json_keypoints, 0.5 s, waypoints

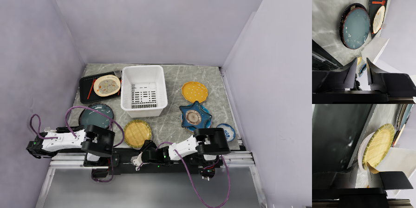R 90 45 23, 47 56 -68, 54 43 72, 30. L 134 398 164, 78 -8 -62, 62 -5 79, 32. Camera -174 17 959, 51 -3 -86, -1 -100 3
{"right": {"points": [33.5, -21.8, 104.8, 76.4, 34.8, 4.9, 103.2, 56.1, 40.8]}, "left": {"points": [39.7, 407.2, 238.2, 149.5, 396.6, 184.4, 117.6, 399.2, 143.7]}}

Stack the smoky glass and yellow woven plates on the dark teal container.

{"right": {"points": [33.4, -15.1, 102.3, 71.2, 42.5, 1.1, 97.9, 64.7, 35.5]}, "left": {"points": [39.7, 407.2, 238.1, 149.3, 396.6, 184.0, 118.0, 399.1, 144.0]}}
